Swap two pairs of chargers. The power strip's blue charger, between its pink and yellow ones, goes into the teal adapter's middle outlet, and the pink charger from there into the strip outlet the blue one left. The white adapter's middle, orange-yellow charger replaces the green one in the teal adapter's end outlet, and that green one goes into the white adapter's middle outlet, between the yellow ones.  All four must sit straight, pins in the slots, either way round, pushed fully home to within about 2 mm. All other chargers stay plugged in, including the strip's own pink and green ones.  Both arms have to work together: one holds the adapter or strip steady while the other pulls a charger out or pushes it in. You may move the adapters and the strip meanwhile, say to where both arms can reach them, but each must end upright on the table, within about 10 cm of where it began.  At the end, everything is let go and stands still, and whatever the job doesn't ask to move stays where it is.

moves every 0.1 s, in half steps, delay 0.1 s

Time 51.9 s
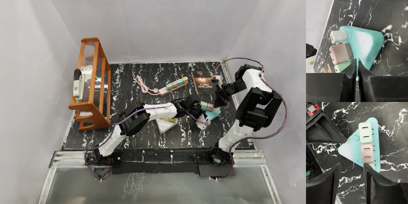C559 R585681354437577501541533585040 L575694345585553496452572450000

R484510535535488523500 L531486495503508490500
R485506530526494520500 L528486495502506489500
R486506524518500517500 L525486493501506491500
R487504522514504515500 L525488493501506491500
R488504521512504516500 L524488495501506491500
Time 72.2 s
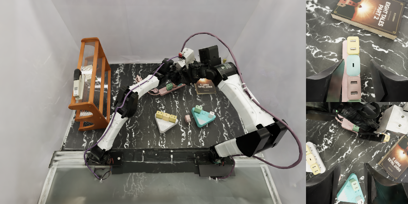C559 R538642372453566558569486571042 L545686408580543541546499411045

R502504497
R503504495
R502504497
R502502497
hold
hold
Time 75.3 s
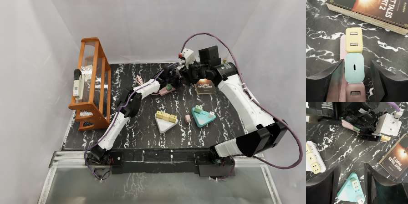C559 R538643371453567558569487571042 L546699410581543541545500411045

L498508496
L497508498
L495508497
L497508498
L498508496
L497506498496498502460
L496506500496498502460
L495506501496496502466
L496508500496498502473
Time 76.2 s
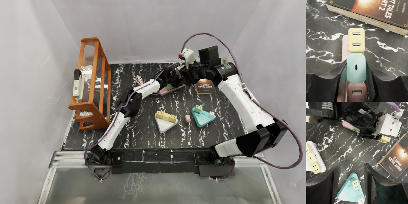C559 R538643371453567558569487571042 L546699410581542541545500411028

L496506500496498502473
L496508500496498502473
L492504491496502502490
L487502483496506502490
L476502465496516502490
L470502448496526502490
L461502431496536502490
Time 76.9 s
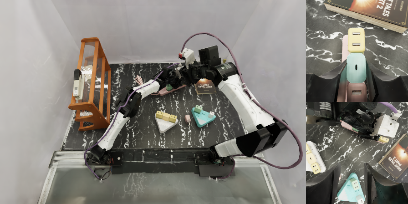C559 R538643371453567558569486571042 L545699407582542538541501409028

L454502427495540501490
L450502427495542501490
L451502430495542501490
L457504443495534501490
L463504453495528501490
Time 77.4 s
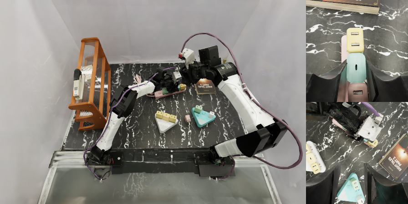C559 R538643371453567558569486571042 L539699395589542519520501402028

L471504467495518501490
L475504479495512501490
L479504488494508503490
L481504493494504503490
L481504493494504503490
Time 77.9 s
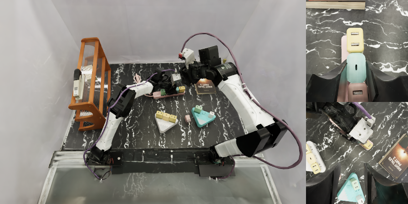C559 R538643371453567558569486571042 L538699392590542513513501401028

L480504495494502503490
L481504496494502503490
L485504498
L488504500
L490502501
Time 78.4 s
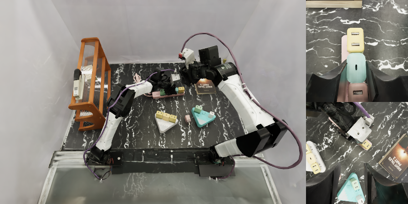C559 R538643371453567558569486571042 L536699391590542510511500401028

L492504502
L495504501
L496502502
L496504502
L498502503
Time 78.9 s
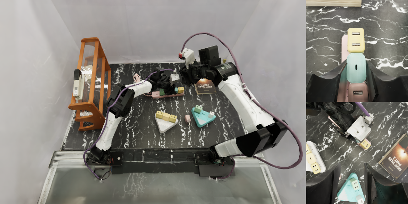C559 R538643371453567558569486571042 L536699391590543509510499401028

L498500503
L498500503
hold
L501500503500496500518
L501500503500498500518
L500500500500498500518
L504498498
L507498495
L507498495
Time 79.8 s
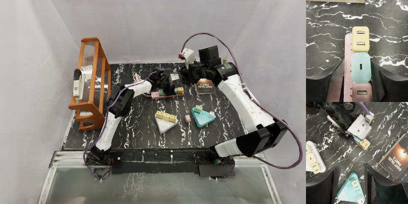C559 R538643371453567558569486571042 L534699392589545511513499401045

L507498495
L507498495
L507498495
L507482495
L507466495
L506436494499506497500
L506406494499506497500
L495380504489492503500
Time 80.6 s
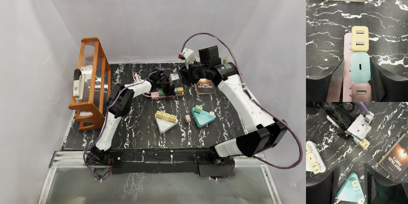C559 R538643371453567558569486571042 L533700390587548509514495401045

L487352518480476507500
L474348529473460510500
L461356535471448513500
R496514507496492495500 L445386531467440518500
R494526515493484492500 L437414528465434521500
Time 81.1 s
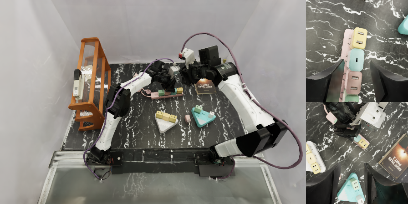C559 R538643371453567558569486571042 L528688390578561513535475410045

R487550527488468484500 L433430524464432523500
R483580534482454480500 L432436521466430522500
R478610538475440479500 L432442518471428522500
R476624537472428481500 L430452517473428523500
R472628532474422489500 L429462514477430524500
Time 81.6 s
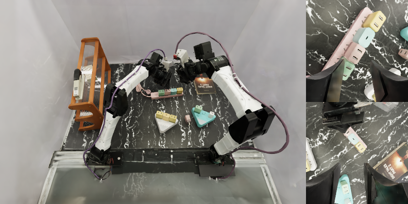C559 R536653380450575543550485585042 L514685389557580520572464441045

R471626527474418497500 L433462516481432521500
R473622514475422507500 L440476516486438520500
R473612507479426513500 L444480516492444518500
R474600497480434518500 L457482522499454513500
R476590490482442522500 L465482524504460509500
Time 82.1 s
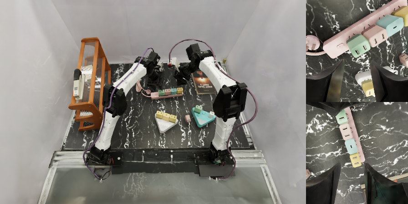C559 R532675390441580512512494599042 L503687387534592521593471477045

R477572484483452525500 L477478524509472505500
R482560480484462523500 L484474523511480502500
R486538476484474519500 L496458528515490497500
R487522474486484515500 L504452530519494495500
R488512472486490513500 L505450531520498493500
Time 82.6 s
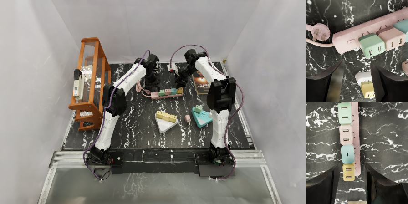C559 R531684392434575497492496600042 L499690386526595520597476489045

R488510472485494510500 L505450531520498493500
R490512473485494510500 L508450530520500493500
R492512474483496509500 L508450530518500492500
R494514478486496508500 L509454528518500492500
R497512485488498505500 L508462526516500493500
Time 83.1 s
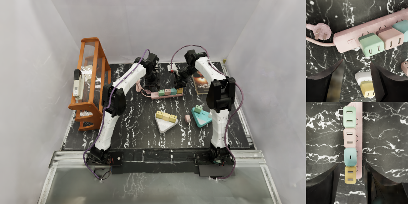C559 R530684390432573493489499599042 L499687387526594523596475489045

R499508490494500503500 L508476518510500494500
R500502496 L506490510506502497500
L504502505
L501510498
L499510495
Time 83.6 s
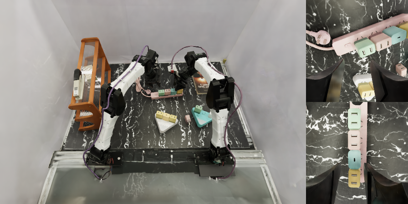C559 R529685388430571490488502599042 L500683390529591529596473488045

L499510495
L499510495
L499510495
L499510495
L499510495
L499510495
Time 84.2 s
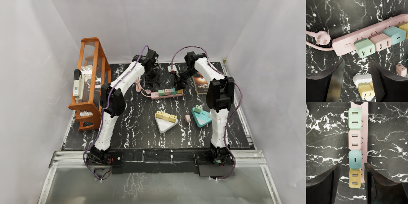C559 R529686388430571490488503599042 L500683390529591529596473488045

L498510496
L498508496
L499504497
L499504497
hold
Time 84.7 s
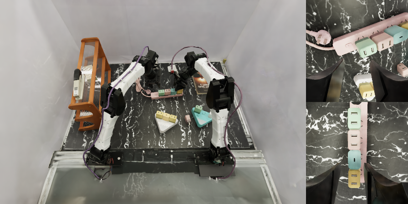C559 R529686388430571490488502599042 L500684390529591528596474488045

hold
R494512499503498499500 L501514498498498499460
R488526497 L499526497498498499460
R488538497 L500536496499498497467
R489538503505498499500 L503532499
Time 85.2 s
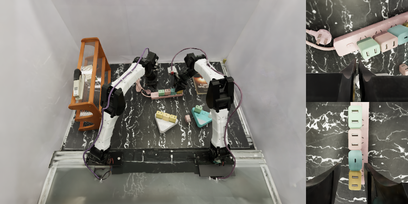C559 R530690387431571489488504599042 L499690388527593525596475489000

R491532508507498500500 L506520506508496493500
R491530508507498500500 L511510513512496491500
R491528508507498500500 L511508513510496490500
R492528507 L514512513510494490500
R491522504 L517516515509494492500
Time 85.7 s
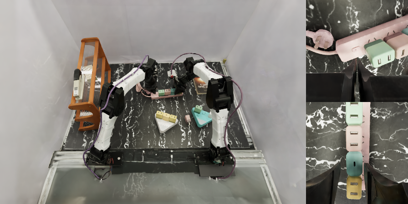C559 R529696388430571491488502599042 L498698387527593525596475488000

R491516504 L523520516507496492500
R492512502 L528514519507496492500
R492508502 L531518518506496494500
R493506500 L524526510502496497500
R492506498 L518536506
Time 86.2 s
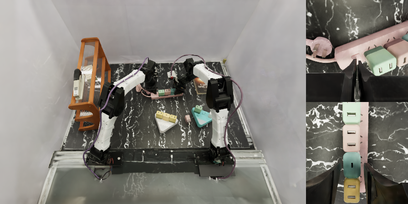C559 R529697389430571492488500599042 L499699389529591529596473488000

R492506498 L513540501496496500500
R492508498 L510544494494496503500
R495506497 L511542493492496502500
R495506497 L511538493492496502500
R498506499 L511534493493498500500
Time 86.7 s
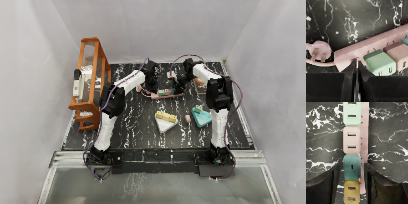C559 R528697388430571492487500599042 L500701390529591530596473489000

R500506500 L510532494495498501500
R502506501 L510530494495498501500
R502504501 L510530494495498501500
R500504500 L510528494495498501500
R500504500 L506518497
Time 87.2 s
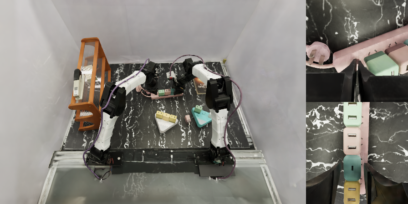C559 R528698389431572492487499599042 L500703389529591529596473490000

L505514496
L505514496
L502514497
L500514496
L499514495
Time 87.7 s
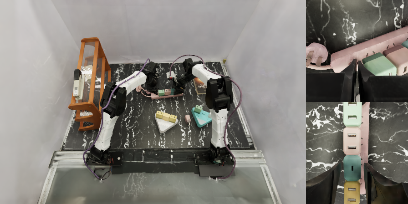C559 R528698388431572491488500599042 L501703390529591529596472490000

L497514494
L497514494
L497514494
L497514494
L497514494
R498500499500500500460 L488544481489500512500
R497500498500498500460 L477576468482502519500
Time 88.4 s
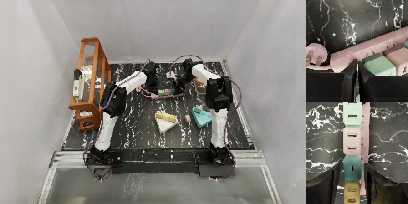C559 R528698388431572491488500599030 L501703390530591529596472490000

R497500498500500500470 L464600454475502527500
R497500498500498500473 L447624439467502534500
R497500498500498500473 L433646424461502540500
R497500498500498500473 L419670409454502547500
R493490500501498503490 L406688395448502553500
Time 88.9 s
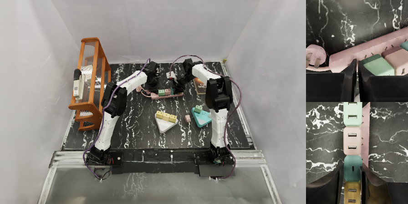C559 R528698388431572491488500599027 L502703390529591529596472490000

R489480503504498505490 L392702379444502560500
R485470505505498507490 L379716365439504566500
R482460508507498511490 L367734351433506572500
R480454507509498512490 L368732354434506570500
R479450509509498512490 L368732354434504570500
R476446509510498515490 L368732354434504570500
R476442509510498515490 L368732354434504570500
R475440511512496516490 L368730354434506570500
R475438511512496516490 L368730354434506570500
R473434510512496516490 L368730354434506570500
R472432512513496517490 L368730354434504570500
R472430512512496519490 L368730354434504570500
R471426513514496520490 L368730354434504570500
R470422512515496522490 L368730354434506570500
R469418514515496522490 L368730354434506570500
R472412512514496520490 L368730354434504570500
R476408509512496516490 L368730354434504570500
R480402507508498514490 L368730354434506570500
R485398503507498511490 L368730354434506570500
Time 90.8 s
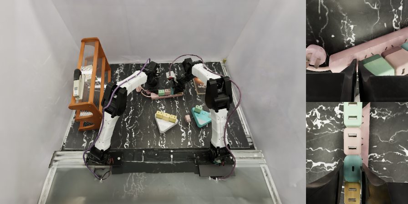C559 R528695389431572491488500599027 L502703390529591529596472490000

R490414497503498506490 L394692383446504557500
R497428485496498502490 L421656413459502543500
R499438481 L446612438470502531500
R502452480496498500490 L468570463482500519500
R503472479493498500490 L489524482493500508500
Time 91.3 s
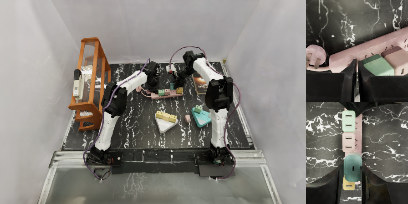C559 R528685390431572492488499599027 L502703390529591529596472490000

R500474484 L507486500502500497500
R499478490 L506490497
R501484491 L506494497
R500484493 L504494498
R499484495 L502494497
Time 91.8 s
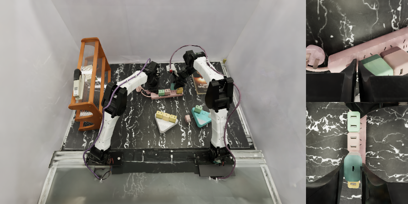C559 R528684389432572490488502599027 L503703390530591530596472490000

R498486496 L499496497
R498486499 L499496497
R498488499 L499496497
R497490501 L499496497
R497492501 L499496497
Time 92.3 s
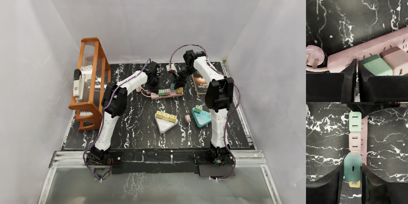C559 R528683388432572490487502599027 L503703390530591530596472490000

R498492499 L499496497
R498494499 L499496497
R498494499 L499496497
R498494499 L499496497
R498494499 L499496497
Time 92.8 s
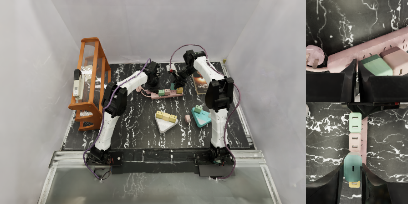C559 R528683388431572490487502599027 L503703390530591530596472490000

R500496500 L499496497
R500496500 L499496497
R500496500 L499496497
L499496497
L499496497
L499496497
L498496499
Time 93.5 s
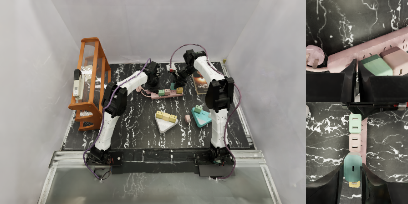C559 R528682388431572490487501599027 L503703390530591530596472490000

R502504501 L498498499
R500504500 L498498499
R503492499 L498482499
R506482501500502500490 L500466500
R513466498498504499490 L492442498
R520450498498506499490 L486416496
R541442494497512498490 L481378489507504495500
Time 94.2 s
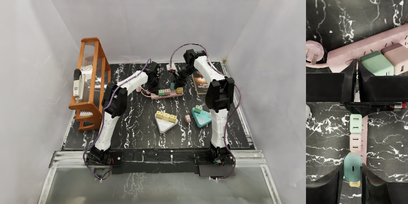C559 R528680388431572490487501599027 L502702387527593525596474491000

R559444486494516499490 L477346480514510492500
R586452476489524498490 L511348460523528484500
R599460469487528499490 L546368448531546479500
R602476455482530499490 L582418439534562478500
R598484451481530501490 L613458441535572476500
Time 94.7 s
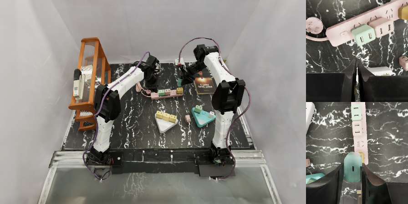C559 R542670385430572499499501600027 L503683377535590527593472476000

R593492443479530500490 L629476450539576472500
R590494441481532501490 L632474461544576468500
R584496435480532502490 L631458462550576462500
R581498432482534503490 L635442463553576457500
R574502432484534504490 L634434453555576453500
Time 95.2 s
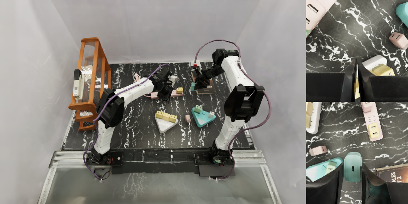C559 R559667374430571506518510598027 L524690361552583517570470435000

R570506432484532504490 L632430447556576452500
R560512436486530504490 L626432439554576451500
R553516441486530504490 L622430434553574448500
R542524443485526505490 L616430436551570449500
R536528449486524504490 L613432436551566449500
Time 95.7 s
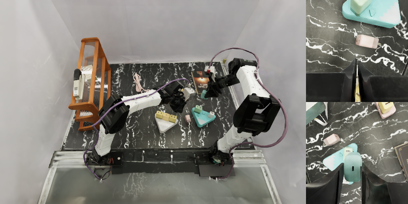C559 R571668360431571514536516592027 L543691343571571505529477407000

R528534461488520505490 L610436450545556450500
R523540469491518504490 L603448463542550452500
R516542481491514504490 L592464482533538459500
R511544488494510503490 L581488496527530465500
R509538496495508501490 L568506507520520474500
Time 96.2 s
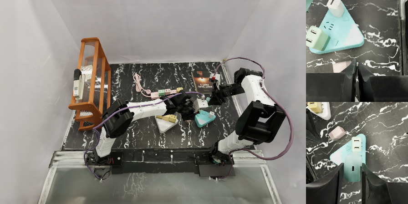C559 R575674353432571518544520588027 L558688332582557495499492400000

R508534498496506502490 L560506512516516477500
R508522502496506502490 L550484517513512478500
R507514504496506502490 L544462521513508478500
R505510503495504501490 L540450523511506477500
R503510499495504501490 L538448522511506477500
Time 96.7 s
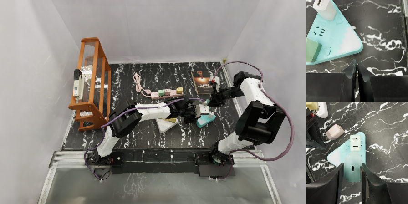C559 R575677352432571519545520587027 L561695331582557492495493400000

R503510499494504503490 L538448522511506477500
R504508498494504503490 L536450521510506478500
R504508498494504503490 L530456520509506480500
R501508498494504503490 L519472516507504488500
R499508497495502501490 L508492507503502495500
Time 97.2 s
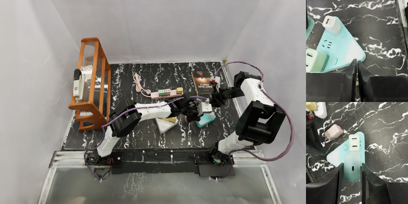C559 R576677353432570520546520586027 L566688333587549492491499400000

R498508499 L501504503
R498508499 L496508502
R500506500 L496506502
L496502502
L496502502
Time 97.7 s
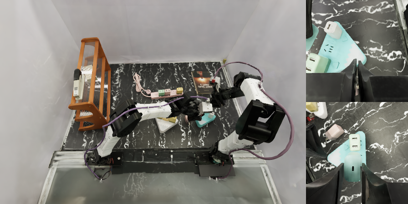C559 R576678352431570519546523586027 L567688333587549491491499400000

L496502502
L496502502
L496504502
L496502502
L496502502
R501506498500496500490 L509512505499494502500
R501514498500492500490 L521522508500488500500
R502522497500488500490 L526532511500488500500
R502526497502484501490 L530536513500490500500
R500524496503486499490 L530528513499492497500
R501522494503490499490 L530516513500494496500
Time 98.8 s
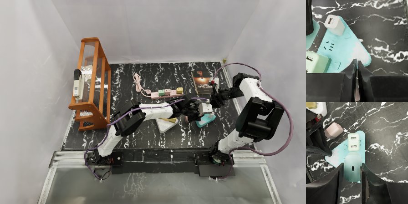C559 R576682353430570515542523588027 L568696335586551494494498400000

R500520493503494499490 L524510507500496496500
R500518496 L519510504
R501520498 L512512500
R501520498 L507514495499496502500
R501524498 L506514494
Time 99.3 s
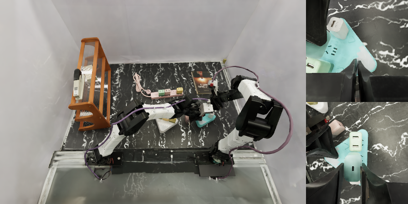C559 R575685351430570513541524588027 L571697337587549495495500400000

R501528498 L504514493
R501528498 L502514497
R500526500 L503514495
R501520503 L503514495
R501516503 L502514497
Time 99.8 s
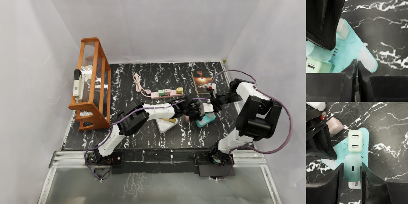C559 R575690350430570514541524588027 L571697337587549496496500400000

R502510504 L500514493
R502506501 L498512492
R502504501 L498512492
L498512492
L495512493
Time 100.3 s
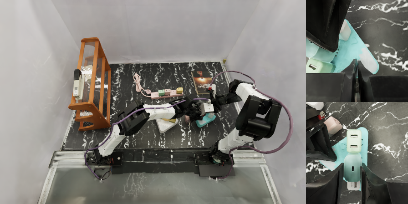C559 R575691350430570514541523588027 L572697338587549498498500400000

L495512493
L495512493
L495512493
L495510493
L495510493
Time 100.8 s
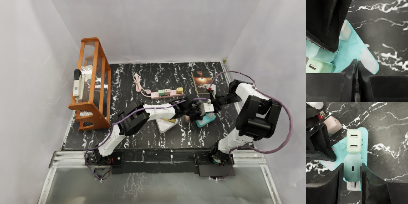C559 R575691350430570514540522589027 L572697338587549498498500400000

L497510494
L497510494
L497510494
L497510494
L497510494
L497510494
L497510494
L496510495
L496508495
R500502500 L496510495
R501504498 L496508495
R501506498 L496508495
R501506498 L496508495
R501508498 L496508495
R501508498 L496508495
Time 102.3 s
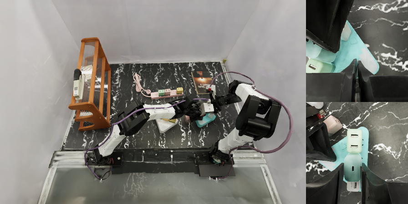C559 R575692350430570514540523589027 L572697338587549498498500400000

R501510498 L496508495
R500510500 L496508495
R500512500 L496508495
R500512500 L496508495
R503514499499502497490 L496508495
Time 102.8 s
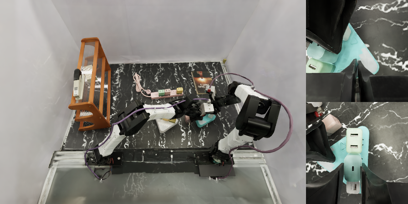C559 R575694349430570514540522589027 L572697337587549498498500400000

R504514498 L498508496
R504510498 L498508496
R503506499 L497508498
R503504499 L498508496
R502504497 L497508498
